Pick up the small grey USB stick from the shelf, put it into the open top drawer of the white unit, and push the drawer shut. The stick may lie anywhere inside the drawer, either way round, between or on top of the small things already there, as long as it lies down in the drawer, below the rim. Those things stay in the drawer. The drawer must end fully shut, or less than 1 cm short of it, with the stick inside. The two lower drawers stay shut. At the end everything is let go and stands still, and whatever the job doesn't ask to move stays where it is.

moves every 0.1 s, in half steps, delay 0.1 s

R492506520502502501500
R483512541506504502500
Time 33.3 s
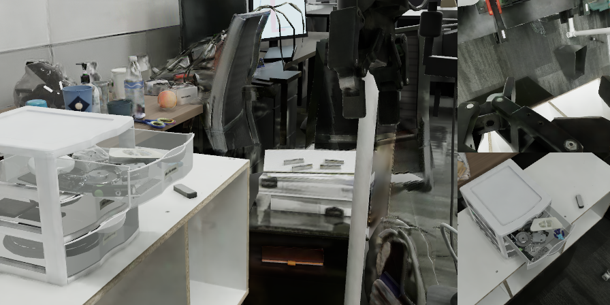C517 R537537394501594467440474425088e618428342

R464526583512508502500
R451536621516510501500
R440544651519512499500
R434552670520514498500
R431556680521514498500
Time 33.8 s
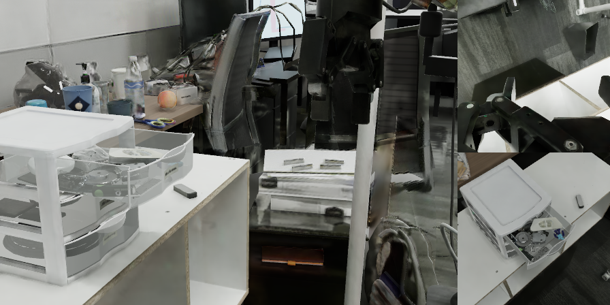C517 R529542412495597477435479427088e608426349

R426560682521512498500
R423560679519512499500
R419558678519514499500
R418558680521514500500
R418558682521514500500
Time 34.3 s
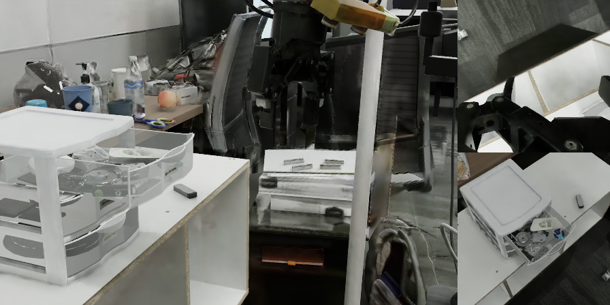C517 R517551443492599492428489432088e584427365

R416558679522514503500
R416558679522514503500
R404552659520512502500
R392544636520512502500
R382532598516510503500
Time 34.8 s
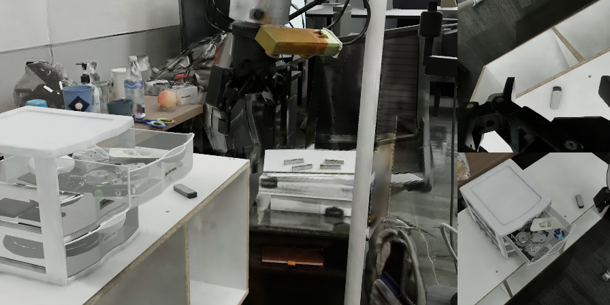C517 R503560470491599507422497437088e564435377

R375522567513512504500
R394512539510510503500
R413506524508508502500
R444502519505506504500
R469500518503504503500
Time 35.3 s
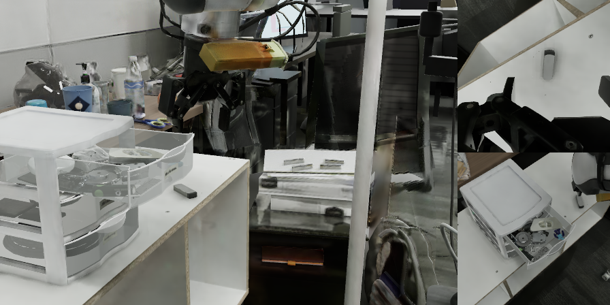C517 R486563476491599513420500440088e553443382

R485498516
R492498514
R492498514
R492498512
R492500512
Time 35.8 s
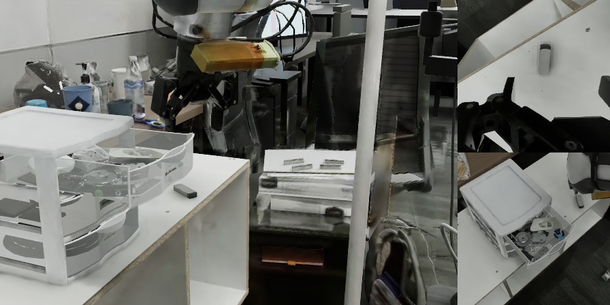C517 R485562478490599513420500440088e551444382

R493502508
R496502505
hold
hold
hold
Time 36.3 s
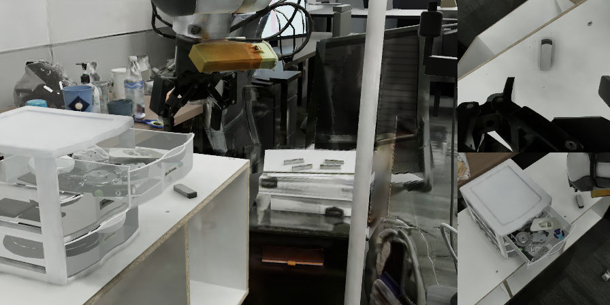C517 R484563479490599514419500441088e551445383

hold
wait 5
R497520503500500500485
R493540508500500500485
R489572515500500500467
R484596524501500498477
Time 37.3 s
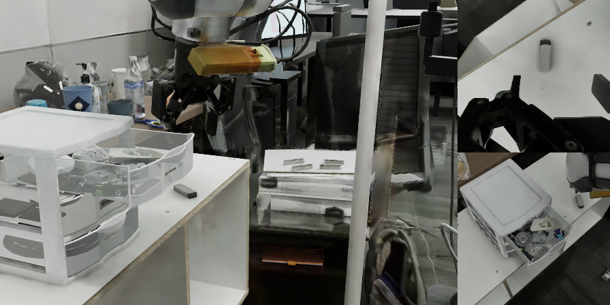C517 R484566479489598514419499442073e549447384

R484602526501498498477
R483600528502496499483
R486580525502496499492
R487560521
R488542517
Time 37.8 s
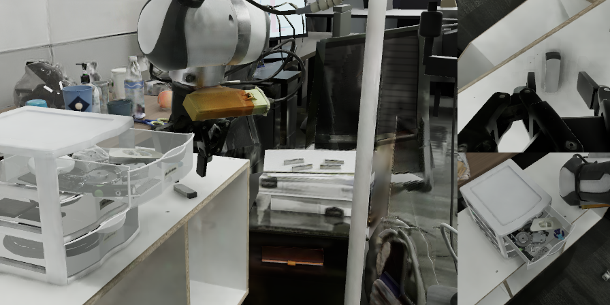C517 R482583482490599514418500443050e544455390

R490532514
R493520510
R495512509
R496506507
R496502505
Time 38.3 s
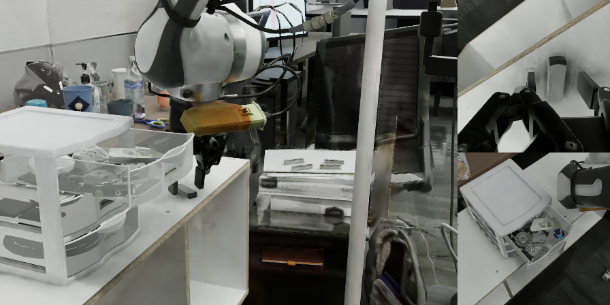C517 R481587483490599514418500443050e542459392

R496502505
R499502504
R499502504
hold
hold
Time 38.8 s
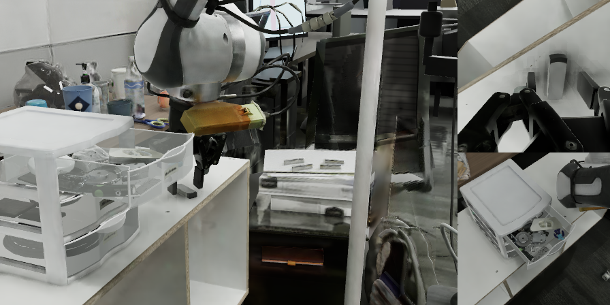C517 R481587483490598514419500442050e542459392

hold
hold
hold
R500500500500500500460
R500500500500500500460
